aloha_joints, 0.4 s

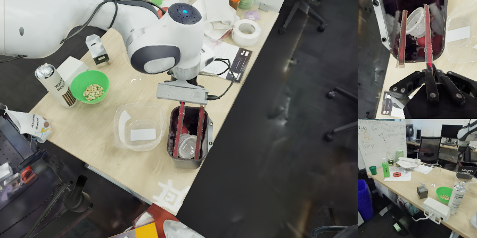R joints -30 47 0 -75 0 122 -63, 649 -374 185, 0 0 -100, -52 85 0, 6. Camera 331 -630 845, 34 30 -89, 67 -75 1
[-0.522, 0.822, -0.001, -1.307, 0.005, 2.128, -1.106, 0.07]

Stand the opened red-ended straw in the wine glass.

[-0.524, 0.734, 0.001, -1.249, 0.009, 1.982, -1.108, 0.00]
